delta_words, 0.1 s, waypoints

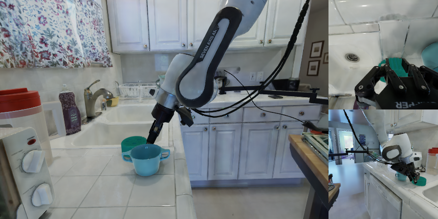R -67 276 554, -42 91 4, -10 0 -99, 40. Camera 305, -1 25 97, 100 4 0

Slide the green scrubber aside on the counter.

R left 34 down 5 away 2 cw 1 tipright 1
